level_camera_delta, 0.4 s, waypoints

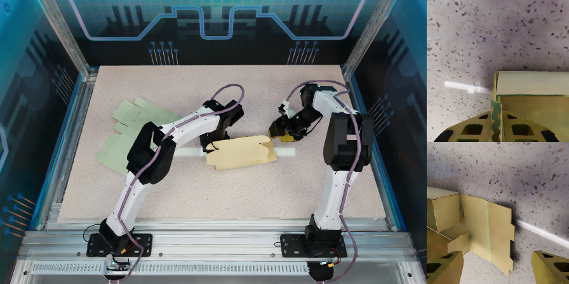R 233 895 536, -55 83 -9, 82 56 12, 54. L -1 915 495, -6 100 5, 99 5 16, 6. Camera 946, 0 86 50, 100 0 0

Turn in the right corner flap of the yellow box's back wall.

R438484467488493482492 L500500500500500500494
